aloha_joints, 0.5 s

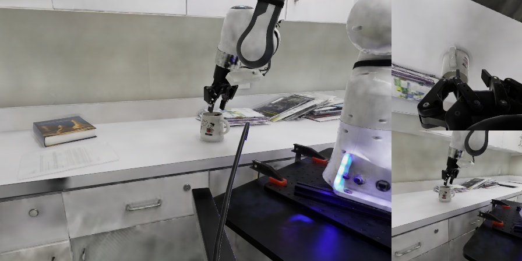R joints 5 5 -12 -153 -34 179 29, 493 -19 143, 34 -7 -94, 6 100 -5, 52. Camera -166 613 334, 74 -60 -29, -63 -78 0
[0.089, 0.094, -0.218, -2.676, -0.601, 3.124, 0.505, 0.59]

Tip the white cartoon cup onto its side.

[0.041, -0.007, -0.110, -2.760, 0.197, 3.112, -0.279, 0.69]
